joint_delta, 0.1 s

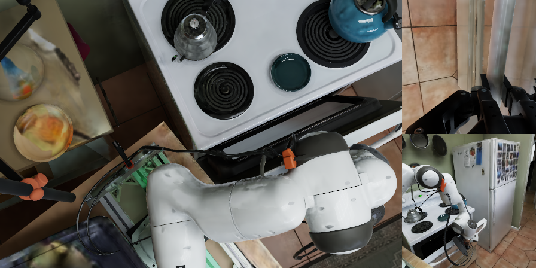R joints -30 48 4 -121 59 152 -69, 437 -172 -136, 12 40 -91, 25 88 42, 18. Camera 58 -16 1229, 12 15 -98, 77 -64 0

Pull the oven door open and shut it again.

R542468511474499522542482
